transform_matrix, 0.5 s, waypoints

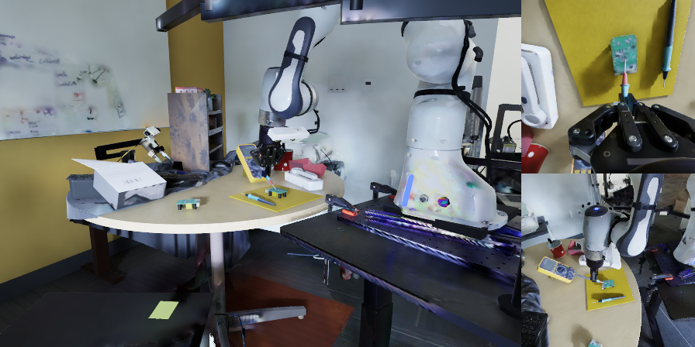R 507 79 70, 19 -2 -98, 8 100 0, 11. Camera -335 761 304, 77 -60 -21, -62 -79 -1
matrix: -0.978 0.082 0.193 0.507 0.081 0.997 -0.015 0.079 -0.194 0.001 -0.981 0.070; gripper: 0.011

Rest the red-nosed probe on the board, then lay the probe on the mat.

matrix: -0.998 0.042 0.040 0.490 0.042 0.999 -0.010 0.060 -0.041 -0.009 -0.999 0.085; gripper: 0.000
